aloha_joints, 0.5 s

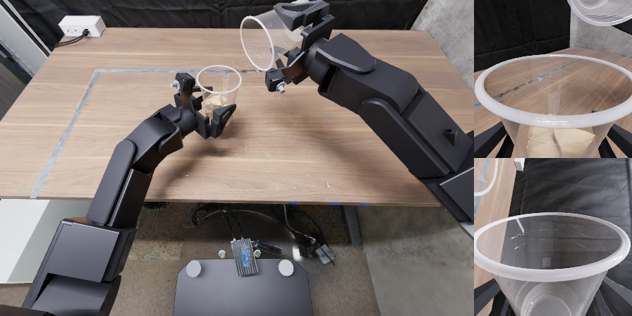R joints -36 30 40 -108 48 24 9, 627 -56 264, 80 61 1, -7 7 100, 79. L joints 12 -14 -13 95 24 -30 -21, 588 63 128, 70 -71 -10, -71 -70 0, 78. Torso joints 26. Base. Camera 219 26 492, 50 0 -87, -1 -100 0
[0.205, -0.237, -0.232, 1.656, 0.418, -0.522, -0.365, 0.78, -0.620, 0.521, 0.706, -1.894, 0.835, 0.414, 0.159, 0.79, 0.026, 0.000, 0.000, 0.000]

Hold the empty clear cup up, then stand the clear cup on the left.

[0.192, -0.238, -0.186, 1.656, 0.376, -0.467, -0.312, 0.75, -0.447, 0.546, 0.509, -1.872, 0.598, 0.321, 0.198, 0.76, 0.026, 0.000, 0.000, 0.000]
